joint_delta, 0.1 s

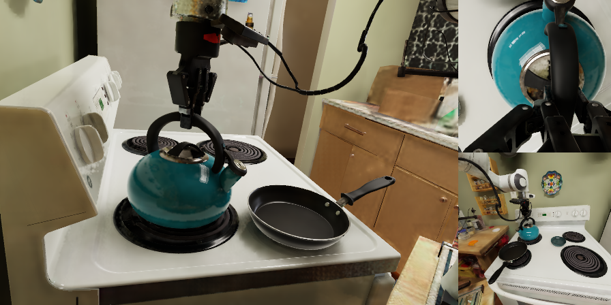R joints 28 18 14 -86 -2 105 23, 508 427 233, -3 2 -100, -31 95 2, 25. Camera 111 807 370, 58 -74 -33, -75 -65 13

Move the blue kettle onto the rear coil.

R508501497486479519517475
